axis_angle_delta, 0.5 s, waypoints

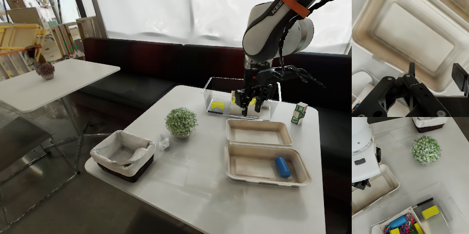R 460 -151 122, -5 5 -100, 48 88 2, 56. Camera 270 464 523, 56 -61 -56, -77 -64 -8

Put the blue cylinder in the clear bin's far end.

position: -15.8 10.0 -3.5; rotation: -0.09 -0.02 -1.00 27.9; gripper: 5.6
